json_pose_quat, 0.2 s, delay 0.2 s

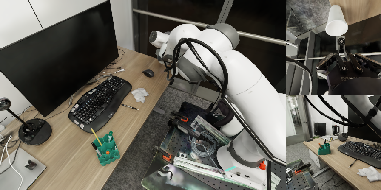R 546 -543 198, -26 -76 -60, 94 -34 3, 28. Camera 235 444 837, 36 -55 -76, -84 -54 0
{"arm": {"position": [0.546, -0.543, 0.198], "rotation": [0.267, 0.737, 0.506, -0.360], "gripper": 0.028}}

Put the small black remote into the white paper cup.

{"arm": {"position": [0.537, -0.530, 0.199], "rotation": [0.341, 0.638, 0.625, -0.294], "gripper": 0.000}}
